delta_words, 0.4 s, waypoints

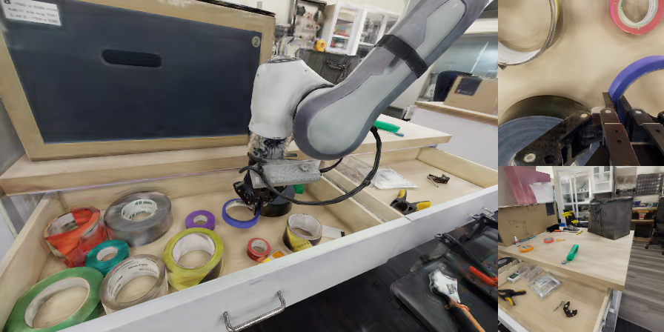R 54 343 411, 0 100 4, -96 1 -29, 10. Camera 240, 5 47 88, 100 -10 0

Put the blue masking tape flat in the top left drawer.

R left 8 down 5 away 5 tipaway 1 tipleft 1 close 10
